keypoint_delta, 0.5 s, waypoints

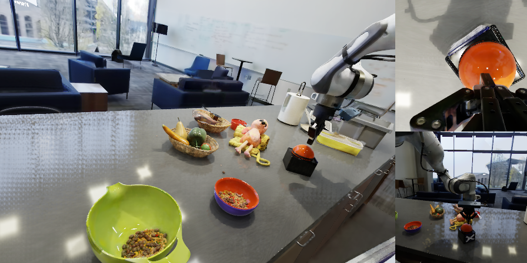R 559 305 779, 3 100 0, -75 2 -67, 0. Camera 442, 8 41 91, 98 -20 0

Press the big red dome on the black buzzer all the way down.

R498515495494502502487500496
